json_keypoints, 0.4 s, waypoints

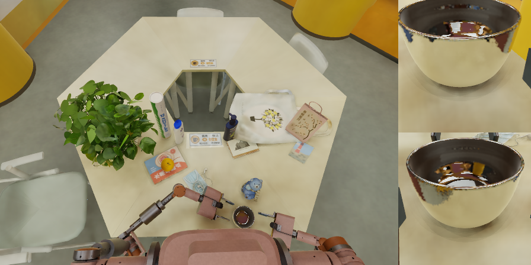R 167 -254 66, 36 89 -30, 93 -37 0, 78. L 223 -111 58, -36 -89 -29, -93 37 0, 77. Camera 66 59 1258, 46 -2 -89, -3 -100 1
{"right": {"points": [124.1, -359.8, 101.2, 121.7, -235.2, 65.5, 212.6, -271.9, 65.9]}, "left": {"points": [266.2, -4.3, 93.5, 178.2, -92.5, 58.3, 268.5, -128.9, 58.4]}}

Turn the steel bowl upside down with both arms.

{"right": {"points": [132.9, -340.1, 89.5, 133.1, -216.8, 53.3, 218.3, -250.9, 54.1]}, "left": {"points": [258.3, -24.5, 81.9, 172.4, -113.1, 46.4, 257.1, -147.9, 46.3]}}
